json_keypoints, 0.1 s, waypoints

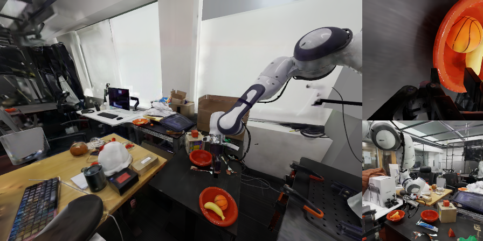R 474 139 115, -32 36 -88, -57 67 48, 34. Camera 250 592 616, 70 -62 -37, -66 -75 1
{"arm": {"points": [511.7, 96.3, 220.6, 489.2, 121.2, 102.3, 458.4, 156.9, 127.9]}}

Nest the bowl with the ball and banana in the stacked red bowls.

{"arm": {"points": [508.6, 99.9, 212.1, 488.1, 122.7, 93.0, 456.5, 158.0, 117.1]}}
